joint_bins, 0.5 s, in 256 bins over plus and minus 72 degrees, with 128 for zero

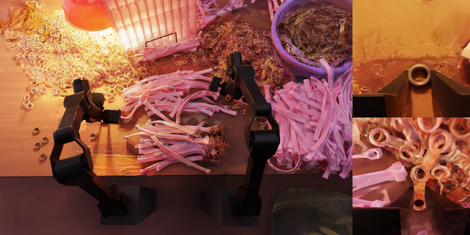R joints 3 128 101 -53 5 24, 465 -219 14, 16 -8 -98, -36 -93 2, 10. L joints 18 108 71 -47 3 22, 342 334 14, 11 -1 -99, -7 -100 1, 24. Camera 45 11 879, 34 1 -94, 1 -100 0

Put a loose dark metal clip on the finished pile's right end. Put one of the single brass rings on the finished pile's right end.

130 118 130 116 128 130 0 123 119 143 104 128 123 44
